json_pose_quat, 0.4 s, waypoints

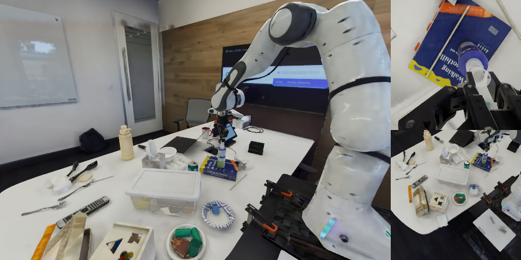R 548 -258 250, -2 -12 -99, -79 62 -6, 23. Camera 85 557 621, 61 -72 -32, -76 -65 3
{"arm": {"position": [0.548, -0.258, 0.250], "rotation": [0.034, 0.436, -0.898, 0.048], "gripper": 0.023}}

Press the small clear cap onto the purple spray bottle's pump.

{"arm": {"position": [0.543, -0.261, 0.246], "rotation": [0.097, 0.419, -0.894, 0.122], "gripper": 0.000}}
